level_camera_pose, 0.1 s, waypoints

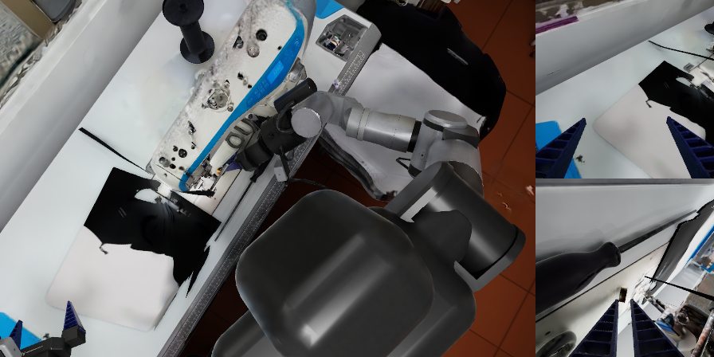R -106 1089 195, -68 64 -35, -26 -66 -70, 17. L -444 912 -133, -26 58 77, 93 -5 36, 103. Camera 1114, 0 99 15, 100 0 0
R473772299432564465474434430017 L389728217474558577593495536103

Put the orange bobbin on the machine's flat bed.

R475770300432564465474434430017
